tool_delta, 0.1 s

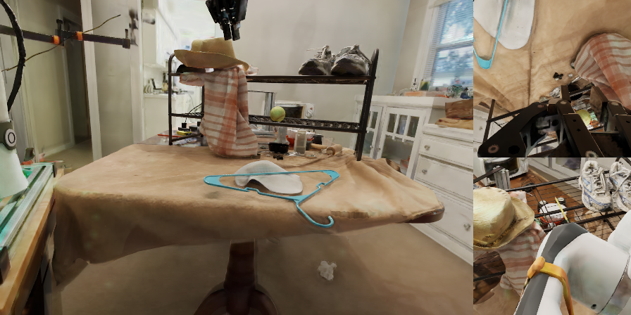R -22 -153 744, 23 91 34, -68 -10 72, 29. Camera 241, 1 24 97, 100 -6 0

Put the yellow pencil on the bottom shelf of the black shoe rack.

R419526543495486487501
